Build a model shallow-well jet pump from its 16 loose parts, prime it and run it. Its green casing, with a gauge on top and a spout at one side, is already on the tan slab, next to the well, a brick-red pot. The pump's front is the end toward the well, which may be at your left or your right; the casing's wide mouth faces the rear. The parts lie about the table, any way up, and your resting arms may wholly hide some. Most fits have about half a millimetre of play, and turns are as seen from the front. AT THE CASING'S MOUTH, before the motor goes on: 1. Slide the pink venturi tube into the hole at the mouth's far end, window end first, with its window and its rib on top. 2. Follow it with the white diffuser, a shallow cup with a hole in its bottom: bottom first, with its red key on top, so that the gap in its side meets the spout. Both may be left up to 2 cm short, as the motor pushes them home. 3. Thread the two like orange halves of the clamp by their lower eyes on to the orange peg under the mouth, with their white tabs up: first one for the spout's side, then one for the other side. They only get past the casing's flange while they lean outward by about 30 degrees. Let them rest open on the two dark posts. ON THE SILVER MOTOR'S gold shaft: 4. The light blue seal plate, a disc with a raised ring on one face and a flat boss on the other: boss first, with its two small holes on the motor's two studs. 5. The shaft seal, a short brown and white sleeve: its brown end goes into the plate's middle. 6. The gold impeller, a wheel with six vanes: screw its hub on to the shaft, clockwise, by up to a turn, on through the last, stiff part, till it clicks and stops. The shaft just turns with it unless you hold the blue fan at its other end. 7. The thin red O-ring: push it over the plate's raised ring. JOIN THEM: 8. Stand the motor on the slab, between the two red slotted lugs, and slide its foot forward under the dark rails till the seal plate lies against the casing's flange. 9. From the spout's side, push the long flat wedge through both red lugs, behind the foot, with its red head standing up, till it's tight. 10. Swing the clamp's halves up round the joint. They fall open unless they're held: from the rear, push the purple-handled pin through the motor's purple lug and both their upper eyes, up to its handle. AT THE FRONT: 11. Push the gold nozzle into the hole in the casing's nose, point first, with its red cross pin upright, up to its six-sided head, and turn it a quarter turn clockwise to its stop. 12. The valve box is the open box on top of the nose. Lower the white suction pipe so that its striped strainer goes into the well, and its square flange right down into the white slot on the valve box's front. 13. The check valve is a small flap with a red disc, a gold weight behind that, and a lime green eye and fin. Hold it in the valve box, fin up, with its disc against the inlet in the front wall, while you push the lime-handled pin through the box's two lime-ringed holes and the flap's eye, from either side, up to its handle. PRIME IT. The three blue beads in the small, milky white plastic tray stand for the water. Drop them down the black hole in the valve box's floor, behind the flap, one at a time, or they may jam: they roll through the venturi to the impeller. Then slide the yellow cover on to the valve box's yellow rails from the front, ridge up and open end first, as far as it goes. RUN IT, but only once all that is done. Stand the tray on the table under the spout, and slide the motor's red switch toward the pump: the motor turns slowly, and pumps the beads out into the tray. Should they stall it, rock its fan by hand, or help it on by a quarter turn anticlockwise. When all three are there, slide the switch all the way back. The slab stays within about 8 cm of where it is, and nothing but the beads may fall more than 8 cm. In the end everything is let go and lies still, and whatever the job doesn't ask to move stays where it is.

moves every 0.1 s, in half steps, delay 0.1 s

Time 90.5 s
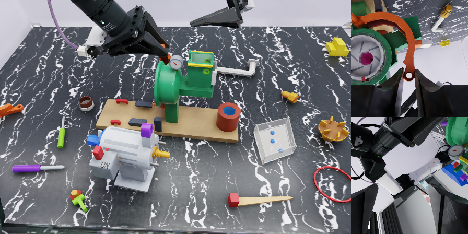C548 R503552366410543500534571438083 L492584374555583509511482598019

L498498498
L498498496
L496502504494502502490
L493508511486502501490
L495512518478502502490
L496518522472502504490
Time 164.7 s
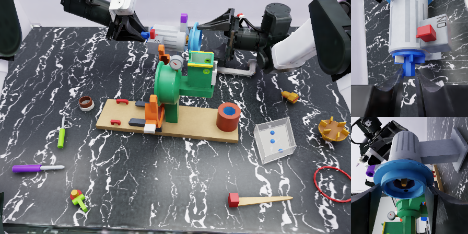C548 R512594403402500521498599489069 L479595409590544507482549415019

R494500502
hold
hold
hold
hold
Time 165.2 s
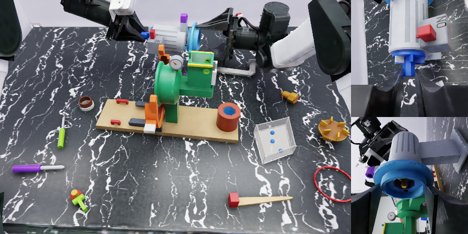C548 R511594404402501520498599489069 L479595409590544507482549415019

hold
hold
hold
hold
R498500502
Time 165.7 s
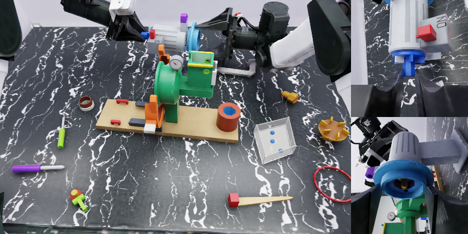C548 R511594404402500520498599489069 L479595409590544507482549414019

R494500502
R490500503
R488500503500500500490
R490500503
R492500501
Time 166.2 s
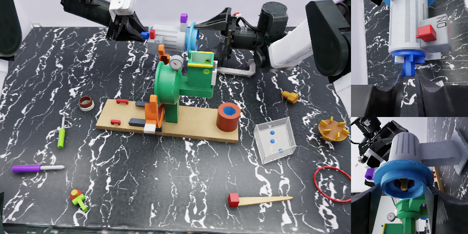C548 R510594404402500519498599490069 L479595409590544507482549414019

R494500502
R494500502
R494502502
R494500502
R494502502
R496502502
R496502502
R496502502
R496500502
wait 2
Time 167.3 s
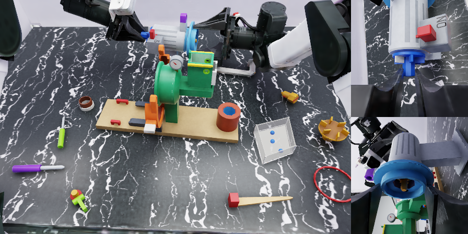C548 R509594404402500519498599489069 L479595409590544507483549415019

hold
R496500500
R494500500
R494500500
R494500500
R496500500
R496500500
R496500500
R496500500
R496500500
R496500500
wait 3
R498500498500498500514 L502500500500500500515
R498500498500498500514 L502500500500500500515
R520500496500500500513 L476490498500500500514
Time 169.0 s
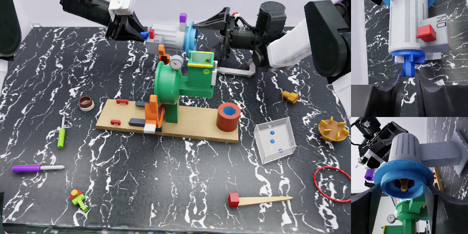C548 R508593404402500519498600490080 L479595409589544507482550415031

R555508492 L442482499
R575512490 L421472490492494497500
R591514485494502500500 L401464486488488497500
R585512485492500497500 L407478487488486497500
R579508490492502497500 L408494471482478499508
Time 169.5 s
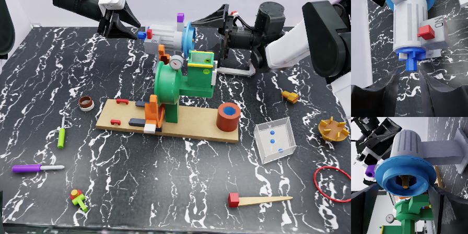C548 R510595403402499519497600491082 L471589409590543509485551415032

R565500493 L418512449474476498508
R551496490 L421526438470472498506
R545496488 L418526445472468498505
R545494490 L414530449472464496505
R543492493 L412534451472464496500
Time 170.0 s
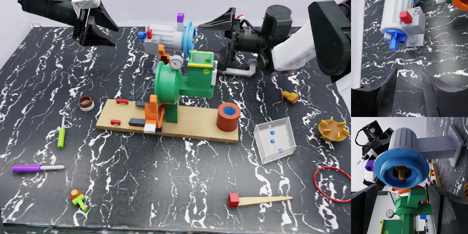C548 R514596402402500519498599488082 L460589396589543516497540408043

R532490499 L416540447472462496506
R516496499 L420544446470462496506
R500502496 L426546444470464498500
R492508495 L428548444470462498500
R492508497 L428552442470462498500
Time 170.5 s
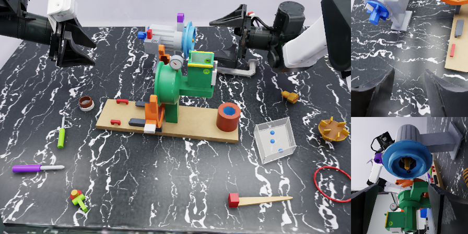C548 R519593403402500520498599489082 L449592384587543526515528405049

R492506499 L432556442470462500500
R496506502 L436558449470462500500
R498506502 L441558457472464502500
R498506502 L445560462472466502500
R498506500 L448556470474468504500
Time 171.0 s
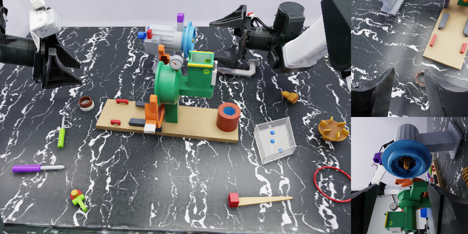C548 R519593402402500520498599489082 L443598372583543534531515406049

R498506500 L458556479476470504500
R498506500 L467556485475472506500
R498506500 L473556490477474506500
R498506500 L472554494477476506500
R498504500 L472550496479476506500
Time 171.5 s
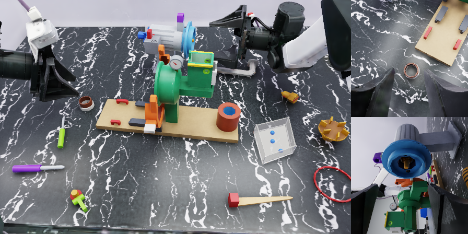C548 R519594402402500520498599489082 L441602368581545539540508409049

R498504500 L474550496480478504500
R498504500 L476550494480478504500
L476546494481480507500
L476540496483482507500
L476534500487486507500
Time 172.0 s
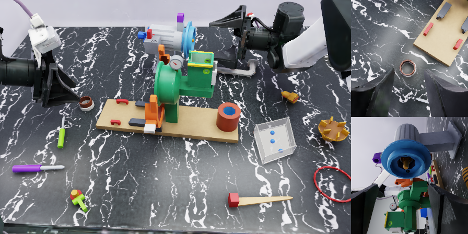C548 R519594402402500520498599489082 L441605367578546542546502411049

L476532500489488507500
L478534498487488507500
L478534496487490507500
L480532496487490507500
L484526497490494505500
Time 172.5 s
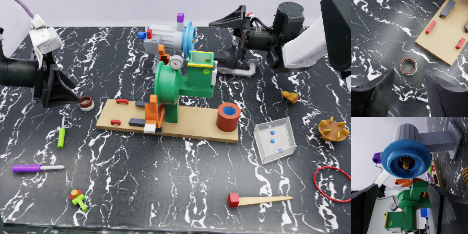C548 R519594402402500520498599489082 L440606368576549543549502413049

L490522495492496501500
L494518496494498500500
L496510496
L498504498
hold
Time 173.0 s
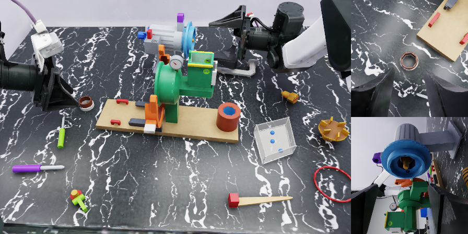C548 R519594402402500520498599489082 L438609367574551543550500414049

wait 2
L512506505500506498500
L517514507500510498500
L523518512502514498500
L519506516506512500500
L520494522510514501500
L518486526514514501500
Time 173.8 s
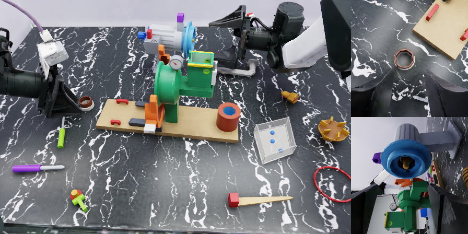C548 R519594402402500520498599489082 L440615366576553538548494413049

L518488529514514501500
L520492524510514499500
L522494524510514499500
L520490522510514499500
L519486520510512497500
